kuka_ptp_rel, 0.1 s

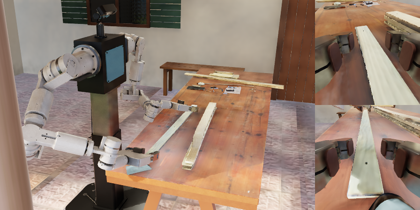R joints 120 -34 30 90 140 -50 78, 351 -163 20, 8 94 -33, 99 -10 -3, 74. L joints -80 -93 145 -94 75 124 -104, 385 578 21, 29 89 -35, 95 -32 -2, 83. Camera 945 -1676 888, -32 88 -34, 94 34 0

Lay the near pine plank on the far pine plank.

R: GRIP(55.3)
L: PTP_REL {A1 -0.23, A2 -0.10, A3 -0.06, A4 0.07, A5 -0.07, A6 0.12, A7 0.16}
L: GRIP(54.5)
